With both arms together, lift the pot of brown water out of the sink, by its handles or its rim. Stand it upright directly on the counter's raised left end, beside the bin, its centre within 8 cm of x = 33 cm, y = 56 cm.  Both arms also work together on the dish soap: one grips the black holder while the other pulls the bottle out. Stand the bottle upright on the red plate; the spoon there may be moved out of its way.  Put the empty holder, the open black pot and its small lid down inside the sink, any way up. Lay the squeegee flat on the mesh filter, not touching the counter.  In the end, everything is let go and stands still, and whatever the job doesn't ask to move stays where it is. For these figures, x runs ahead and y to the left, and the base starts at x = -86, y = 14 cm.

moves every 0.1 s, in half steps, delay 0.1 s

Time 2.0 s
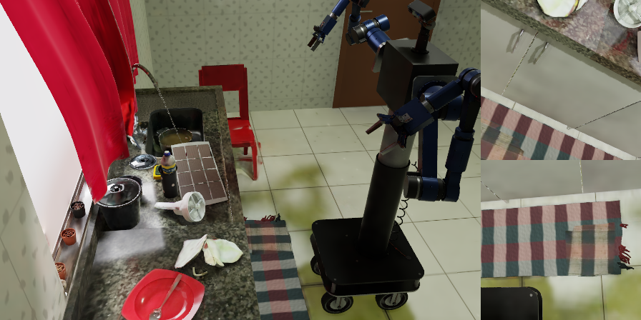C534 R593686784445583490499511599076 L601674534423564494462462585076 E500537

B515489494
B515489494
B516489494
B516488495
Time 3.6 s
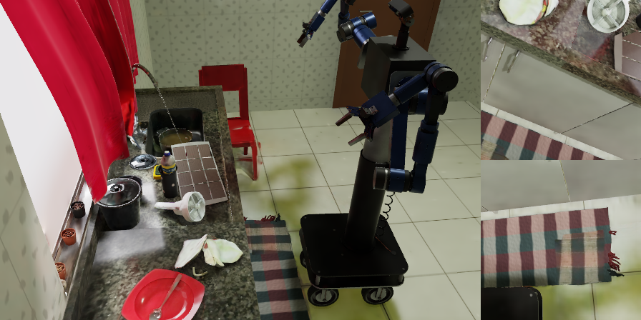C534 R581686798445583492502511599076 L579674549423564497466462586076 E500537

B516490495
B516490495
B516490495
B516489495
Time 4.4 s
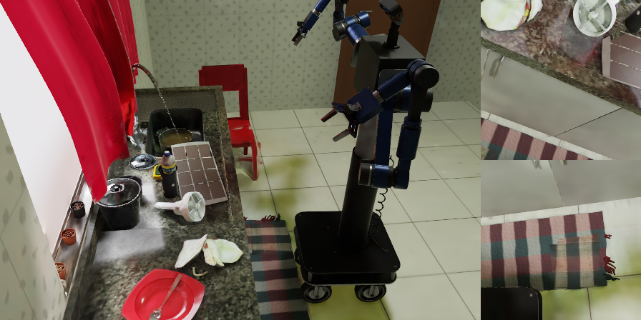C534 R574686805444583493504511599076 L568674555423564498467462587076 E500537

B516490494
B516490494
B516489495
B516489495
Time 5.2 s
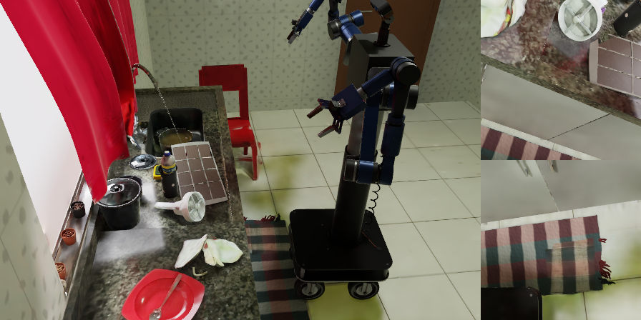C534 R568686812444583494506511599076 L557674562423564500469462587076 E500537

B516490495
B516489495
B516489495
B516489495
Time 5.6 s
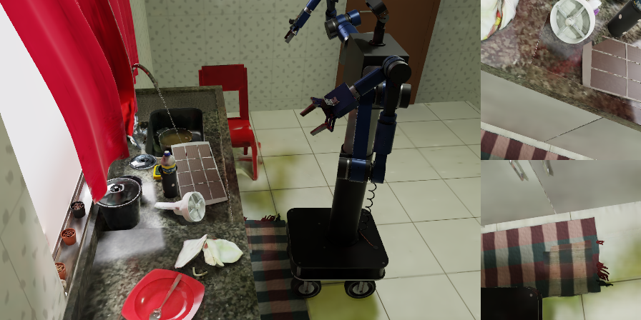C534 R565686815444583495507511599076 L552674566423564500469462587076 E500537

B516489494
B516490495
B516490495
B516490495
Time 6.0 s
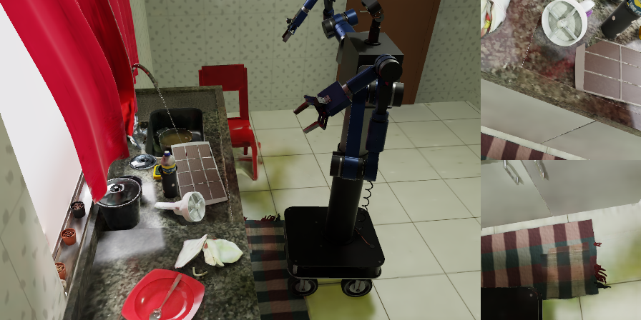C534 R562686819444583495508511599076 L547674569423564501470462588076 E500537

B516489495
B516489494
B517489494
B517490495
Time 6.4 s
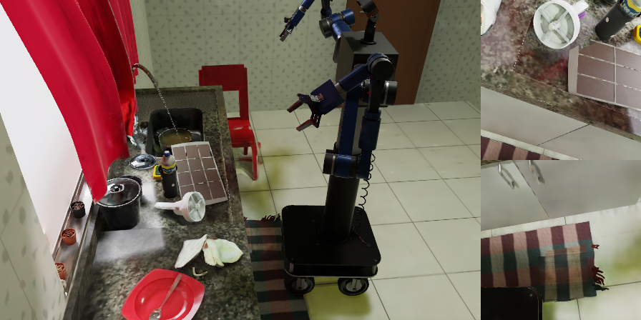C534 R559686822444583496509511599076 L542674573423564502471462588076 E500537

B517491495
B517491495
B517491495
B517490495
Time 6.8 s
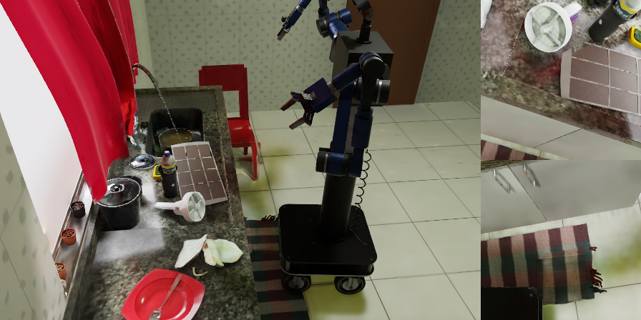C534 R556686825444583496509511599076 L536674576423564503472462588076 E500537

B517490495
B517490494
B517491494
B517491494
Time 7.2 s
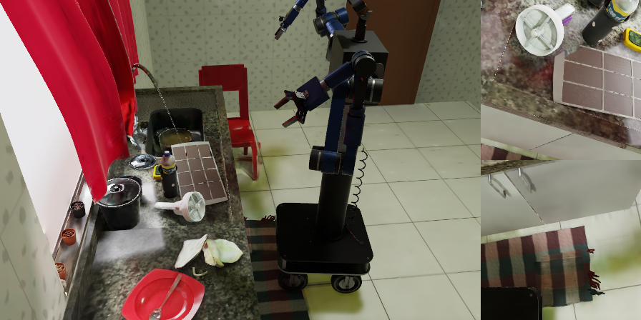C534 R553686829444583497510511599076 L531674580423564503473462589076 E500537

B517491495
B517491495
B517491495
B517491495
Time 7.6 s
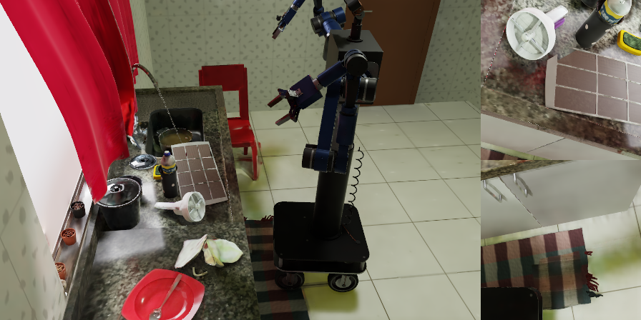C534 R549686832444583497511511599076 L525674583423564504474462589076 E500537

B517490495
B516490495
B516490494
B517491494
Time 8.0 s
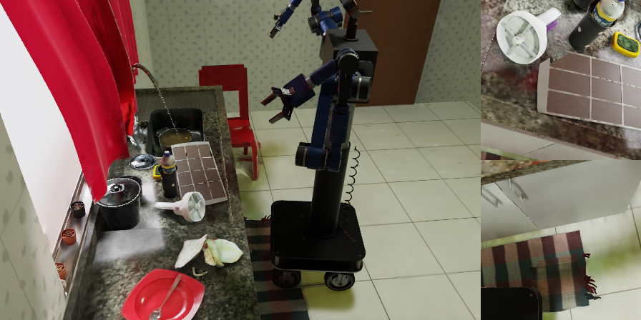C534 R546686835444583498512511599076 L520674587423564505474462589076 E500537

B517491495
B517491495
B517491495
B517491495
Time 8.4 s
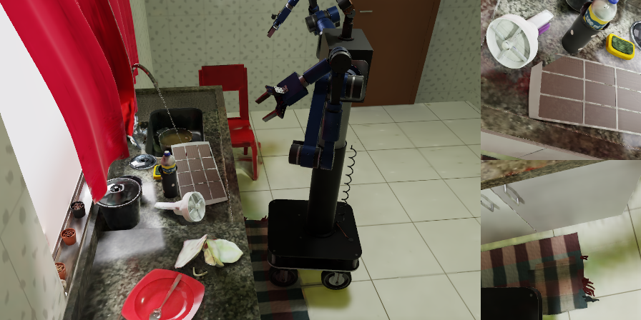C534 R544686838444583498513511599076 L515674590423564505475462589076 E500537

B517491494
B517490495
B517490495
B517490495
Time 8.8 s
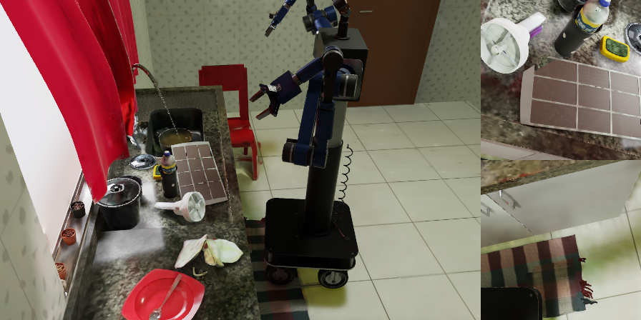C534 R540686842444583499514511598076 L509674594423564506476462589076 E500537

B517491495
B517491494
B517491494
B517491495
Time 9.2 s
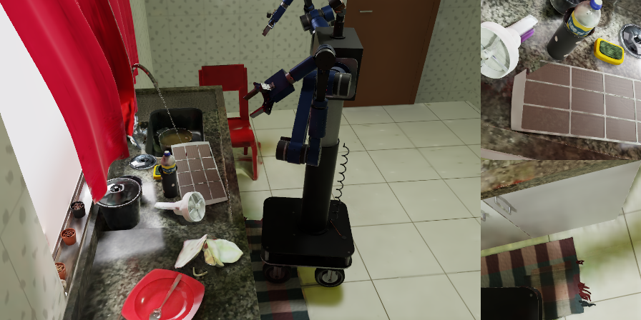C534 R538686845444583499515511598076 L505674597423564507477462590076 E500537

B517490495
B517490495
B517491495
B517491494
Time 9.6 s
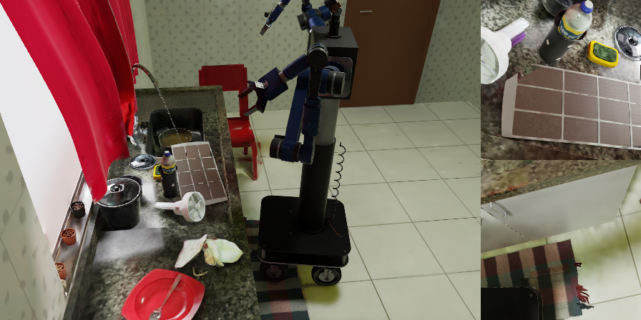C534 R535686848444583500516511598076 L500674601423564507477462590076 E500537

B517492494
B517492495
B517492495
B518492495
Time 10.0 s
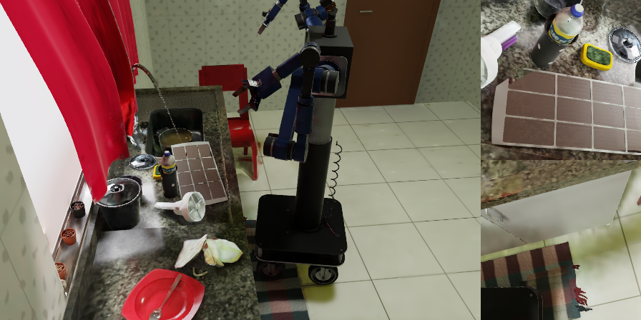C534 R531686852444583500517511598076 L494674605423564508478462590076 E500537

B518492495
B518492495
B518492494
B517492494
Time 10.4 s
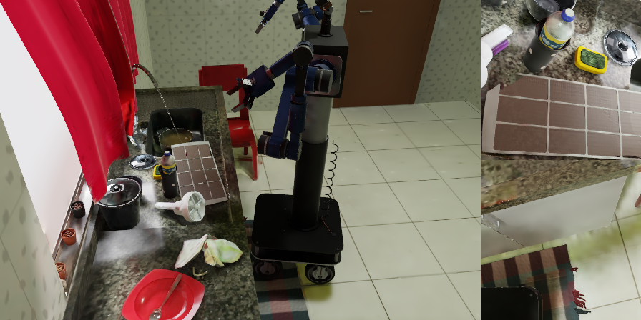C534 R528686855444583501518511598076 L488674608423564509479462590076 E500537

B517492494
B517492495
B517492495
B518492495
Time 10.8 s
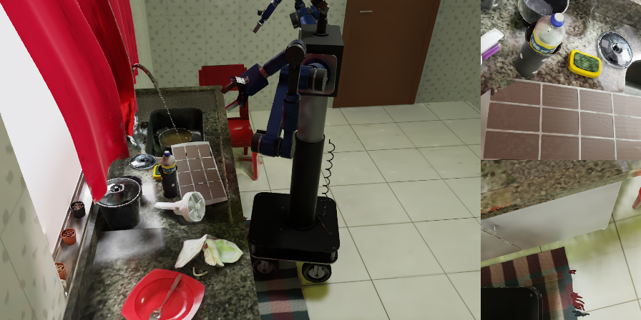C534 R525686858444583501519511598076 L483674612423564510480462590076 E500537

B518492495
B518492495
B518492495
B517492495
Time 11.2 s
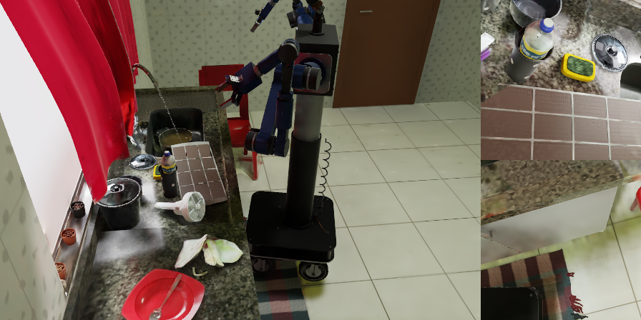C534 R522686861444583502519511597076 L478674616423564510481462591076 E500537

B517492495
B517492494
B517492494
B518492495
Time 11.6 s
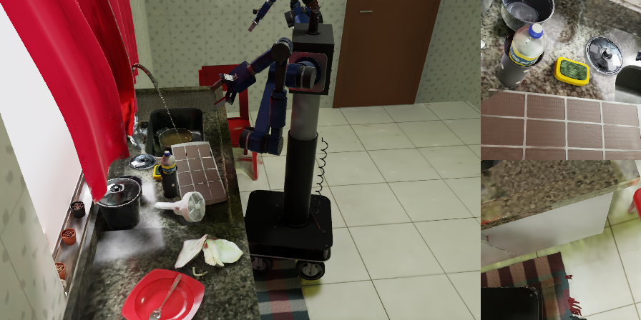C534 R519686864444583502520511597076 L473674619424564511482462591076 E500537

B518492495
B518492495
B518492495
B518492495
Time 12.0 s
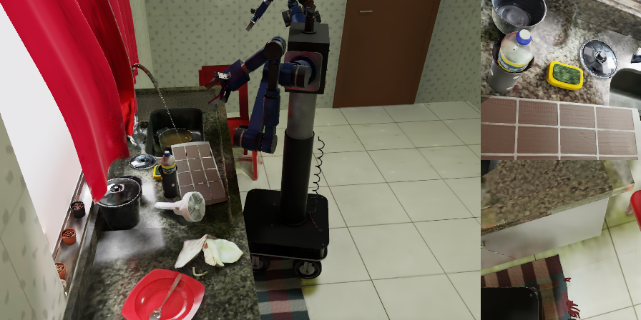C534 R516686867444583503521511597076 L468674622424564512482462591076 E500537

B517491494
B517491494
B517492495
B518492495
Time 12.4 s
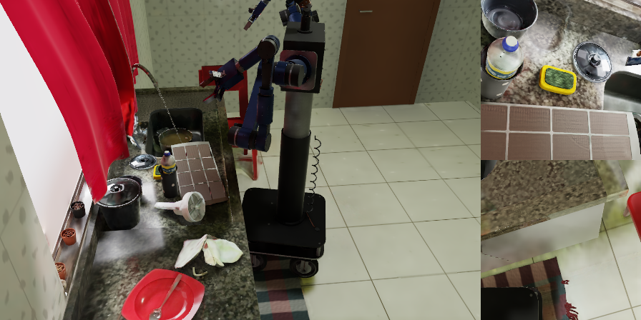C534 R514686871444583503522511597076 L463674626424564512483462591076 E500537

B518492495
B518492495
B513494496
B508496497
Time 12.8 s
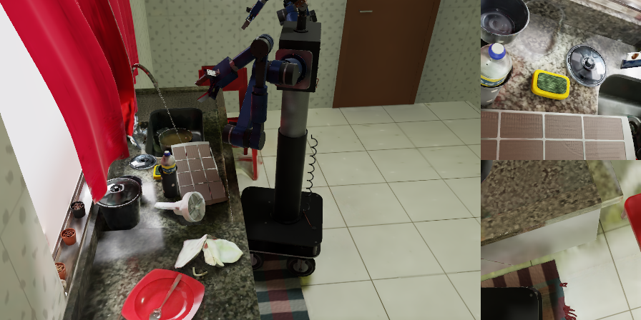C534 R510686874444583504523511597076 L457674630424564513484462591076 E500537

hold
hold
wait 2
R493508493 L497510515498502500500
R485518485 L493520528
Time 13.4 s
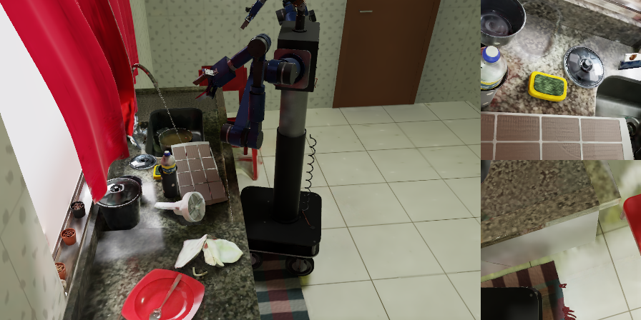C534 R509687874444583503523511597076 L456674632423563513485463592076 E500537

R477534474502502498500 L489542549495506497500
R467544466 L482556567493508497500
R461558457503502495500 L482572577491508496500
R453566448 L482582587489510494500
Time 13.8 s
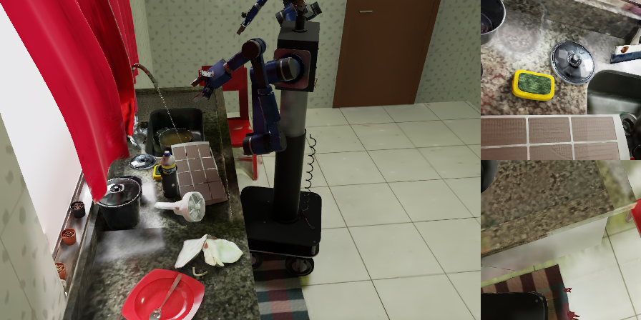C534 R501695866444583505525511596076 L451683647424563516491466594076 E500537

R451572446503500495500 L483584589489510494500
R450574444505500495500 L483586591489512494500
R452576444505500495500 L483588591489512494500
R452576440505500495500 L483586593489512494500
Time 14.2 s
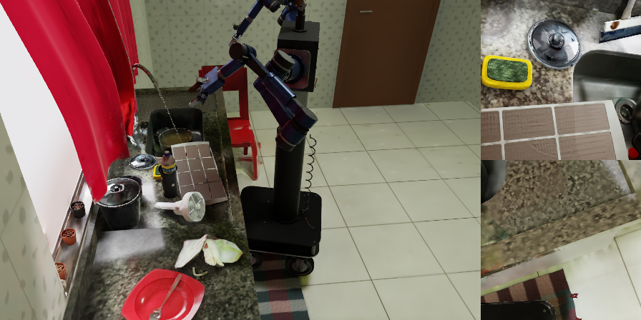C534 R489709855445583507527509596076 L446700667426566516495471596076 E500537

R452574442505500495500 L482582597487516496500
R451578436503498495500 L483580603487518496500
R451576436503498495500 L484580607487518498500
R450574434503498495500 L486580607489516496500
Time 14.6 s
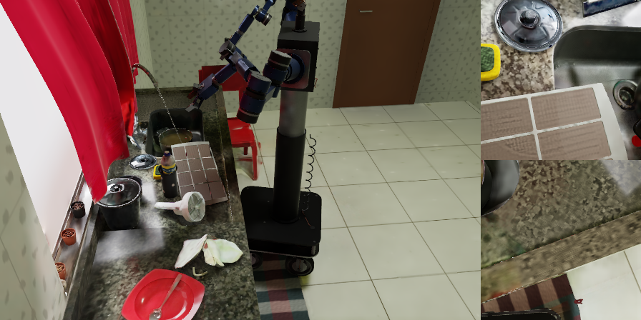C534 R477725842447584510529506596076 L440717688429568518504479598076 E500537

R449572435503500495500 L486580605489516496500
R449572435 L483578601489514498500
R448572433502500498500 L484580605489514496500
R449572435504500497500 L484578605491514498500
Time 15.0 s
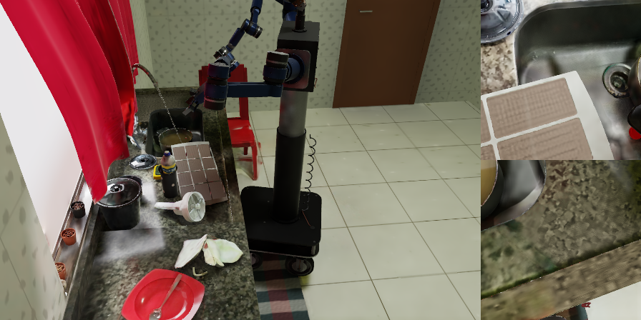C534 R466738831448585512530504595076 L436731706431570519512485598076 E500537

R449572435503500495500 L483578601491514498500
R452572434 L483580599491512496500
R447572439502500498500 L478576596491510498500
R445572446502502498500 L481576600491512498500
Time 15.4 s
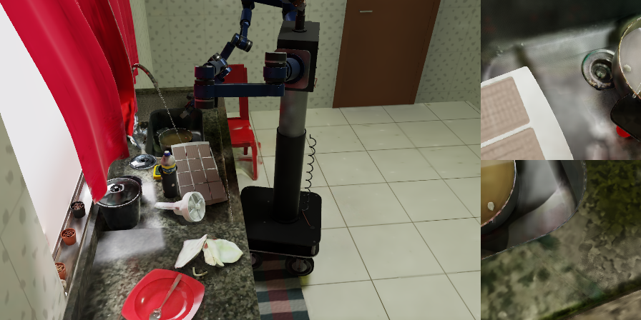C534 R453755818450585515532501595076 L430749730434573520521493597076 E500537

R442576454 L478578594491512498500
R443578460502502498500 L473582593491510498500
R441580471 L467586584493508497500
R437582480 L462588575496508499500
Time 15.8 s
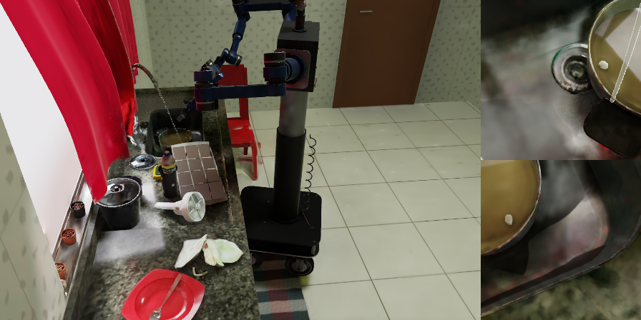C534 R439771809451586517533500594076 L422767749437575521529498596076 E500537

R440582495 L446592559496504499500
R444580503 L447594553496504499500
R453568507 L444584535
R460556512 L454574525
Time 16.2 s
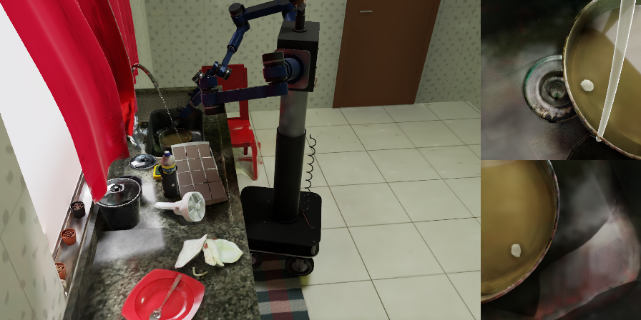C534 R426788809452586516533500594076 L410786761438575521533500595076 E500537

R473538509 L462552514
R485524505 L474532505
R494510501 L490516502
L500504500
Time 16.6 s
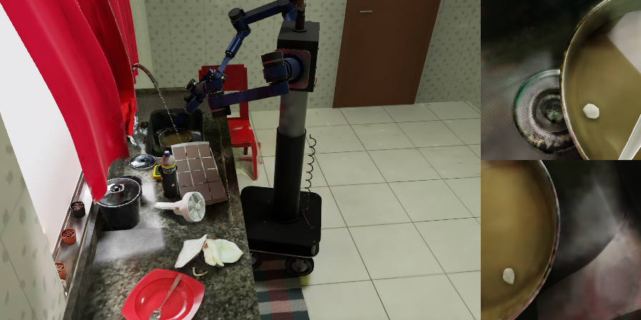C534 R422794810452586517533500594076 L404793763438575521532501595076 E500537

hold
hold
R496514501502500500493 L498514502500500500493
R494526501502500500493 L494526503500500500493
R494536499500500500487 L494536503500500500486
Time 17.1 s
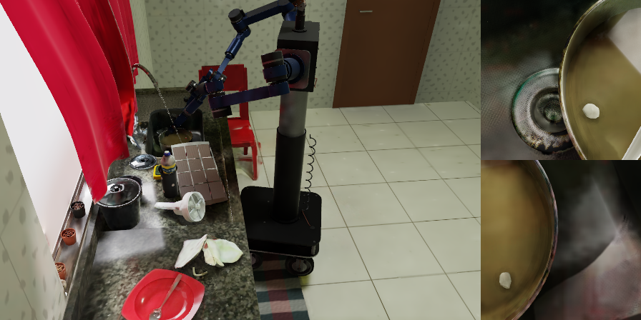C534 R421797811452586517533499594070 L404797763438576521532500595070 E500537

R492542500500500500491 L494542503500500500491
R494540499500500500488 L496542503500500498488
R496538499500500500493 L496538501500500498493
R494538501500500500490 L494538501500500500490
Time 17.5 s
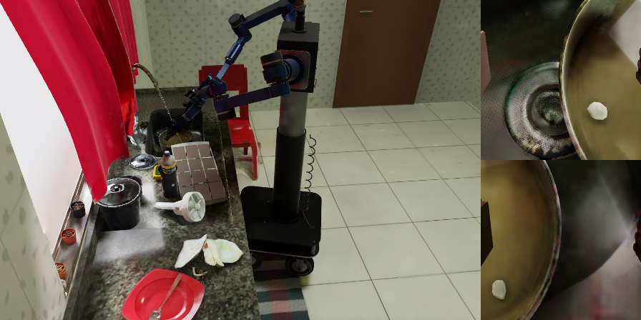C534 R420805811452586517533499594055 L403805764439576521533500595054 E500537

R492534502500500500494 L494536503500500500494
R494534501500500500492 L494534501500500500492
R496536499500500500495 L496536501500500500495
R496536499500500500494 L496536501500500500494
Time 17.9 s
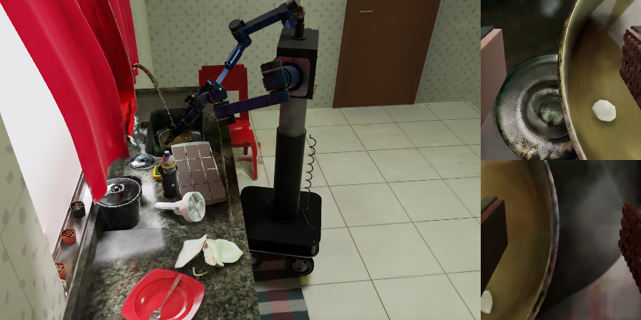C534 R419812811452586517533499594045 L402812764439576521533500595044 E500537

R496536501 L496536503
R498536500 L498536502
R500536500 L500536500
R500534500 L500534500
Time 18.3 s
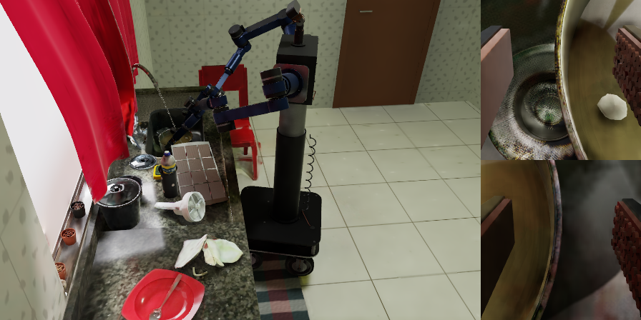C534 R418819811452586517533499594042 L401819764438576521533500595041 E500537

R500530500 L500530500
R500518500500500500460 L500518500500500500460
R500506500500500500460 L500508500500500500460
R500500500500500500472 L500502500500500500472
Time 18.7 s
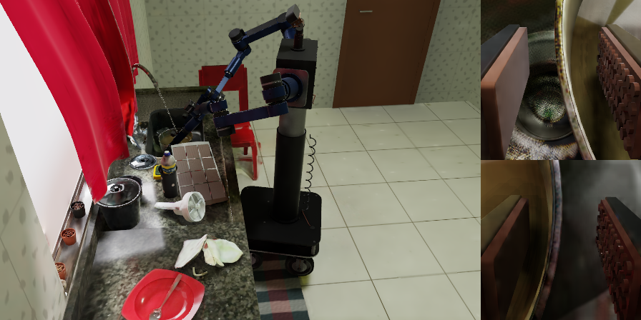C534 R418823811451586517533500595019 L401823765438576521533500595019 E500537

R500500500500500500491 L502500498500500500492
R500502500500500500493 L500500498498502500494
R500502500500500500493 L500502500498502500494
R500500500500500500493 L502502502500500500494
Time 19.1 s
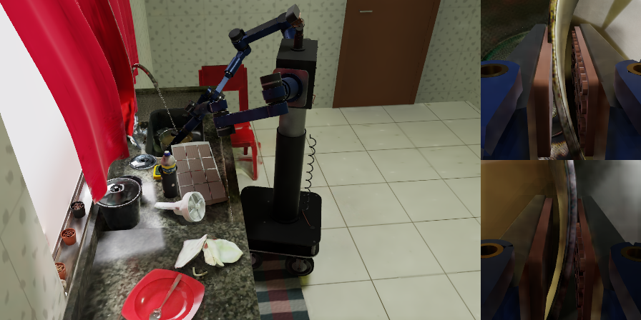C534 R418823810451586517533500594009 L402823765439576522532499595007 E500537

hold
hold
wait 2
R500488500 L500488500
R500474500 L500474500
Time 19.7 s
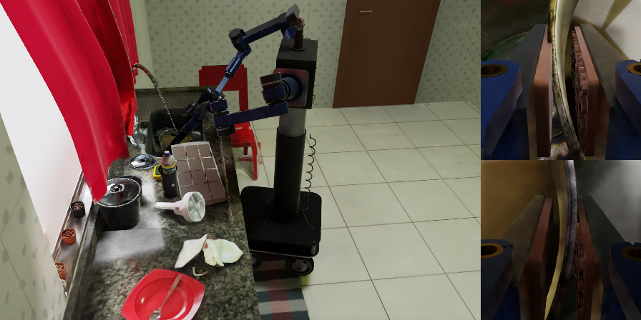C534 R419823810452586517533500594009 L403822765439576521532499595007 E500537

R500454500 L500454500
R500436500 L500436502
R502416502 L502416502
R504402501 L504402501
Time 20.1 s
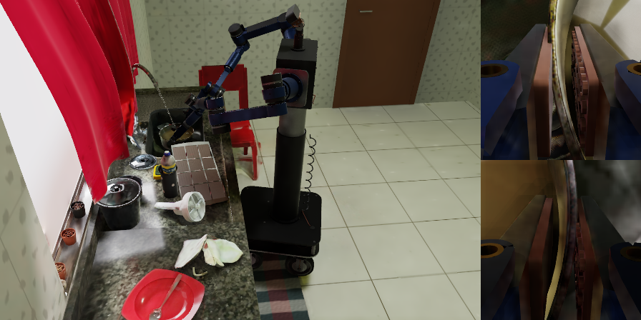C534 R420810810453587517533500594009 L404810765439577521532499595007 E500537

R502390500 L505390503
R504384499 L505384503
R508382498 L508382500
R510382498 L512382500
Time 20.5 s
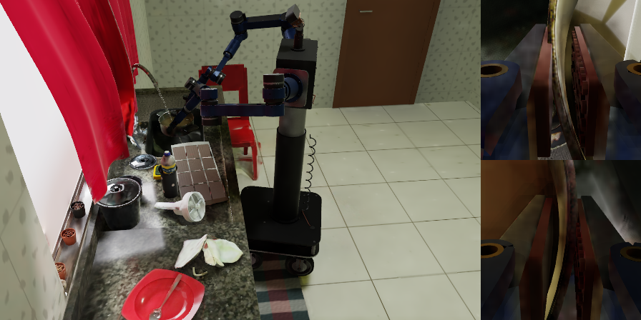C534 R422789810453587517534500594009 L405789765439577521532499595007 E500537

R525394491 L527394493
R540406484 L542406486
R560422474500496500493 L563422478
R573434467 L578432471
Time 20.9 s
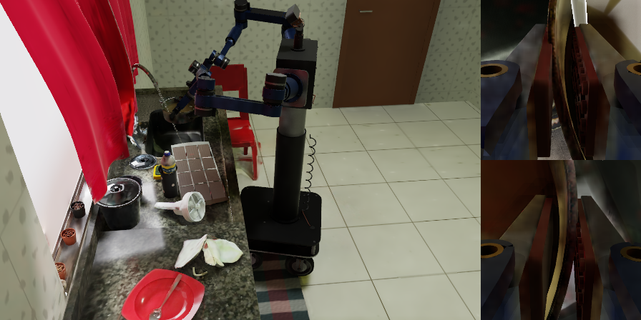C534 R431765807453587516533501594009 L415765762439577521531499595007 E500537

R586446463 L591444464500500502494
R592450458 L596452461500498502494
R594454457502496500493 L600456460
R594454457 L598454460
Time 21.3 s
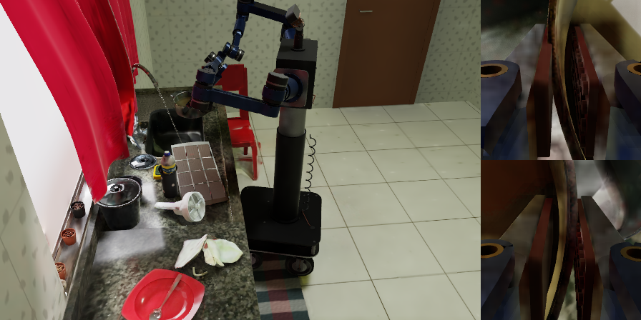C534 R451754798453587516532500595009 L436754753439576520530499595007 E500537

R586458461500496502493 L586456463500498500494
R579460464 L581460466
R564468471 L566468475
R552474476 L551474480
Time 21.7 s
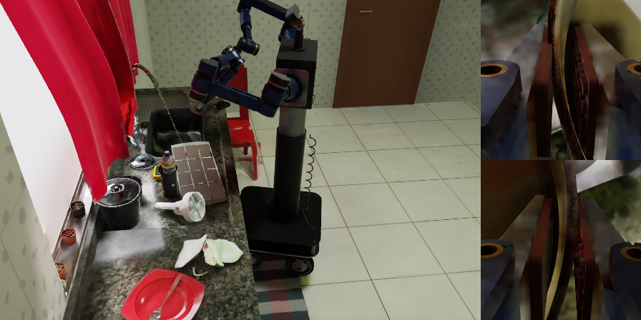C534 R469746791452587515531500595009 L453746746439576519529499596007 E500537

R536482485 L536482485
R522488490500498500493 L525486491
R511494494 L511494496
hold
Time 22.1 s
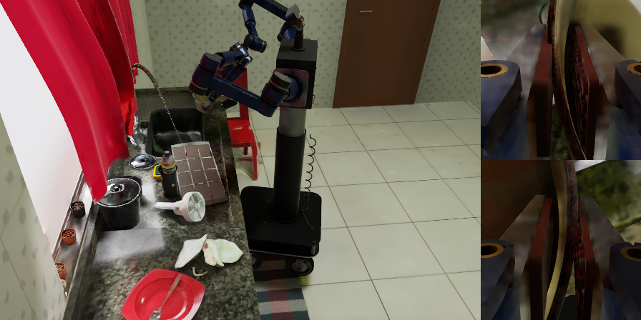C534 R474743789452587515530500595009 L459743743438576519529499596007 E500537

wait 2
B500504502
B498509504
B497514506
B497517506
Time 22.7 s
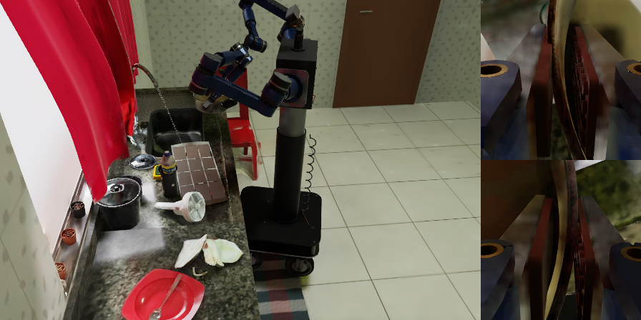C534 R474743788452587515530500595009 L459743742438576519529499596007 E500537

B496518508
B496519509
B496519509
B496519509
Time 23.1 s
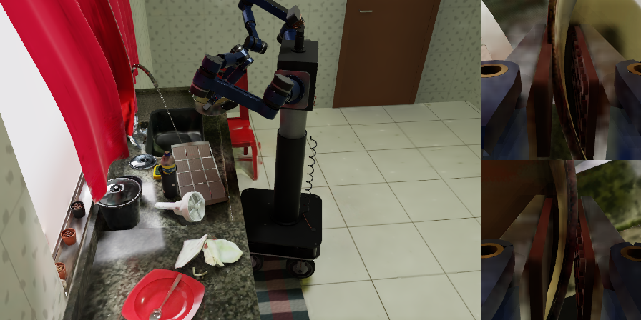C534 R474743781452587514529500596009 L460743735438576518528499596007 E500537

B496519509
B496519509
B497519508
B497519508
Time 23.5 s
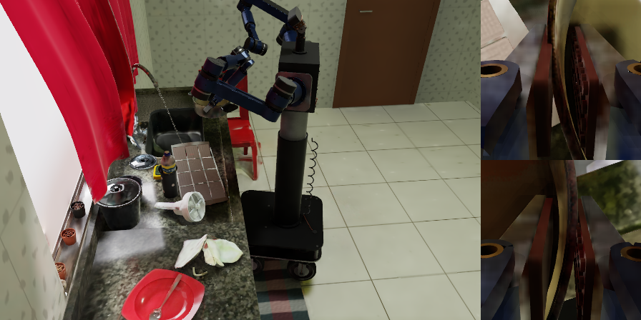C534 R474743774452587514527500596009 L460743728438576517526499597007 E500537

B497518509
B496518509
B496518509
B496519509
